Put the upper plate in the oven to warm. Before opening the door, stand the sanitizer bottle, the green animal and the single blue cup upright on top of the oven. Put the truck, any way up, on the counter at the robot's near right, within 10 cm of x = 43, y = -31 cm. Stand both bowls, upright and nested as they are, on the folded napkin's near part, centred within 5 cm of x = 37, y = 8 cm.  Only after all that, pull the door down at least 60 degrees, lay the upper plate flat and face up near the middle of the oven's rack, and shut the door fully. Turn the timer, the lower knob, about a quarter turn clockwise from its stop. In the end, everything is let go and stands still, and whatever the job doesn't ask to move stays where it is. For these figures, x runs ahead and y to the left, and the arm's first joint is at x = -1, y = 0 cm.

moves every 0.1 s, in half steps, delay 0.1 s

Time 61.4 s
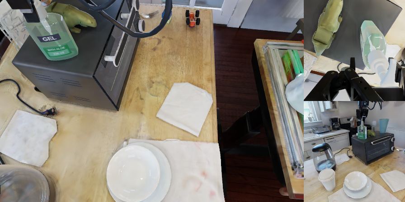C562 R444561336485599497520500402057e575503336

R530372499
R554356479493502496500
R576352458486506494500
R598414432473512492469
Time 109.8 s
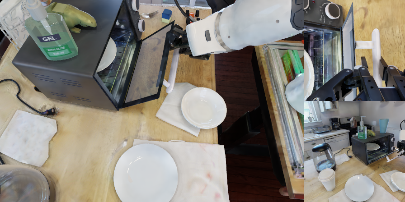C562 R515609358460579546582553479023e621480329

R405412519493492476500
R393418519494492473500
R396436516494492473500
R402456510493492476500
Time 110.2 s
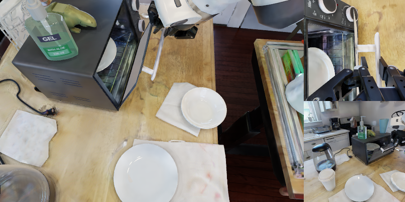C562 R503597362470585543588542478023e620480329

R415478507493494479500
R426490504493494481500
R433496503493496484500
R438496501493496484500
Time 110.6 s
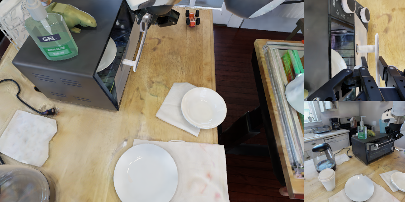C562 R494594364477588542592534479023e613481332

R439496500493496487500
R439496497493496487500
R439498497493496487500
R441498496492496486500
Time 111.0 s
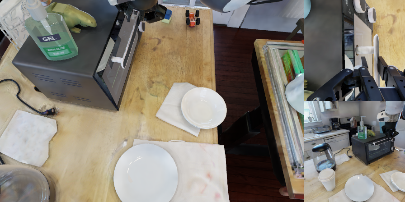C562 R487593366482589541593528479023e606483335

R454500492493496490500
R465500489493496493500
R476500487494496497500
R476500487494496500500
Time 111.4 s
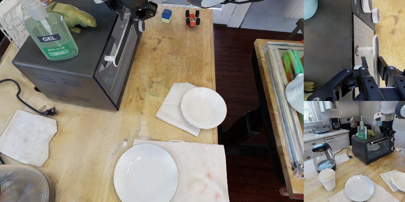C562 R484593367487590541595524478023e602485337

R476500487494496500500
R476500487494496500500
R476500487494496500500
R476500487494496500500
